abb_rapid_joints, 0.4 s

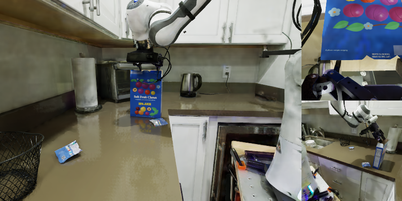R joints -3 2 -11 -120 -54 129 101, 567 -271 249, 12 -68 -72, 99 16 1, 89. Camera 239 533 289, 36 -91 -23, -93 -37 1
MoveAbsJ [-2.7,2.3,-11.4,-120.1,-53.9,128.7,101.1], vmax, fine, tool0;
g_MoveTo 88.7;

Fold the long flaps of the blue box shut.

MoveAbsJ [-2.7,-4.1,-13.3,-121.5,-45.7,133.9,81.7], vmax, fine, tool0;
g_MoveTo 88.8;
